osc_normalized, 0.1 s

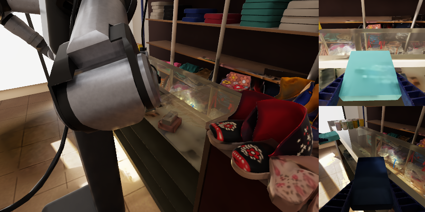R 211 -34 287, 55 81 -20, 82 -57 0, 61. L 181 335 280, 97 -5 -22, -5 -100 0, 90. Camera -163 -675 553, 50 72 -49, 82 -57 0

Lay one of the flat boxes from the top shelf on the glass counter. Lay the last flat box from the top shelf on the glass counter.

[0.025, 0.028, -0.001, -0.003, 0.002, 0.022, 0.62, 0.025, -0.004, 0.003, 0.000, 0.000, 0.000, 0.04]
